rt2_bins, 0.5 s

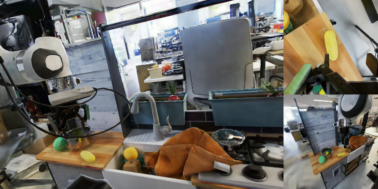R 582 135 142, -5 1 -100, -88 47 5, 66. Camera 178 -372 424, 85 42 -30, 38 -90 -19

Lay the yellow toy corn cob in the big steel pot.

0 131 129 111 127 124 143 64
